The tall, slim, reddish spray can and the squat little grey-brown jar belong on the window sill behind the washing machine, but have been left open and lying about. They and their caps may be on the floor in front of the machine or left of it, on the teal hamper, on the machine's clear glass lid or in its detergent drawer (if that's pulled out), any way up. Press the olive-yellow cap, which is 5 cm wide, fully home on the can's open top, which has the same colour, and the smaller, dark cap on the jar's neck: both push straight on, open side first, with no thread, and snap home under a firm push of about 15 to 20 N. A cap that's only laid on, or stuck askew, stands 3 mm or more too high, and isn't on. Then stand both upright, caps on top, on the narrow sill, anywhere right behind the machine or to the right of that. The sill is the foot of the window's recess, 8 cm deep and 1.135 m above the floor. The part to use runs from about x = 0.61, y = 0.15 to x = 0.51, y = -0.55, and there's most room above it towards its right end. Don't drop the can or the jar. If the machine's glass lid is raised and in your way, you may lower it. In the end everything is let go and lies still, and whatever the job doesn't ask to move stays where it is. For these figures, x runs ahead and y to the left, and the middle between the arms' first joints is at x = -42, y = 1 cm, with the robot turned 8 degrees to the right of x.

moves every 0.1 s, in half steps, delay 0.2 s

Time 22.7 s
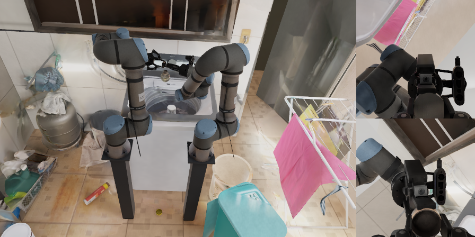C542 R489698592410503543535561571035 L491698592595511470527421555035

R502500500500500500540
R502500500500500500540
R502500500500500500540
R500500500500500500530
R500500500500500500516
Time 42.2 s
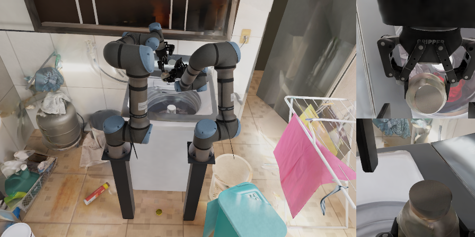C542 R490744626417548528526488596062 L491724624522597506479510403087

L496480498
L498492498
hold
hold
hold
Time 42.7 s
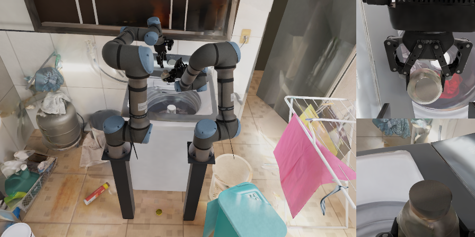C542 R490744626417548528526488596062 L490717624522597506479510403087

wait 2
L490504503500498500500
L463514509496490500500
L421526516490480503500
L367542520484466503500
L309560521476452504500
L256578513470438504500
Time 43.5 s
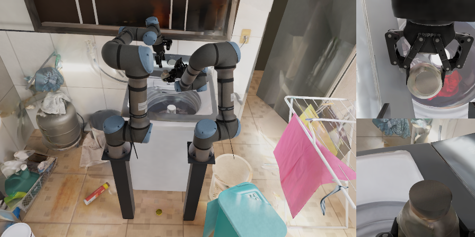C542 R490744626417548528526488596062 L486718624521598506483509402087

L298566508474450502500
L265574492470440502500
L233582471464432501500
L281566469470444500500
L245576444464432499500
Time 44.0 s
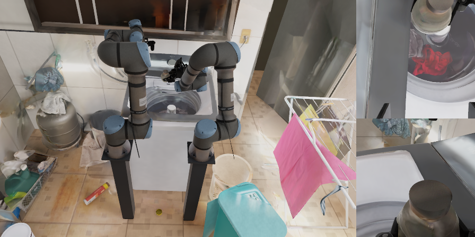C542 R490744626417548528526488596062 L454728627519598498510496401087

L312558451474448498500
L273568422467436495500
L242578386461422493500
L288564400467436493500
L264570362461424489500
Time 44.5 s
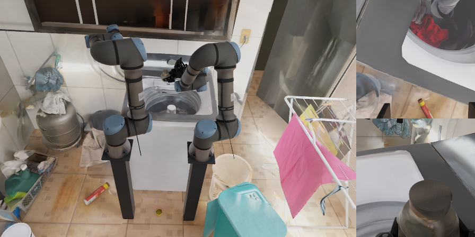C542 R490744626417548528526488596062 L419738620522597489541480411087

L331552391471444492500
L312558354467432487500
L301564317463422483500
L341552346469434484500
L337554314464426481500
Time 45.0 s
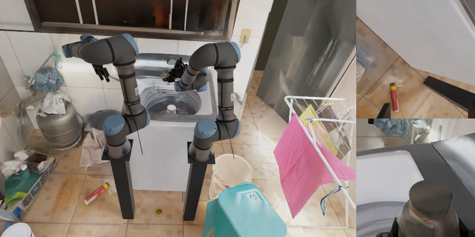C542 R490744626417548528526488596062 L387747601532593482567464435087

L349554291464420477500
L384542329470436480500
L393542310470432476500
L408538301470430474500
L419538288470426472500
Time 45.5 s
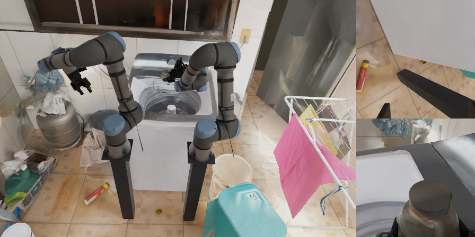C542 R490744626417548528526488596062 L362755574548586481581448472087

L435534286472426470500
L454528301474432470500
L470522326478440472500
L483518361482452477500
L492512398489466483500
